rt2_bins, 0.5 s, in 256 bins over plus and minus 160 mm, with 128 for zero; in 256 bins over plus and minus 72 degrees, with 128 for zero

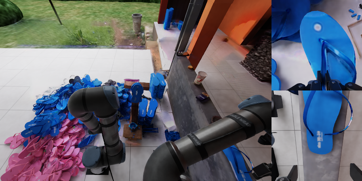R -93 -566 638, -25 -1 -97, 2 -100 0, 88. L 308 205 133, -1 13 -99, -42 -90 -12, 9. Camera -112 -6 1205, 65 -1 -76, 1 -100 2

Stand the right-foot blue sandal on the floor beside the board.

0 128 128 128 128 128 128 0 124 126 124 127 128 130 255
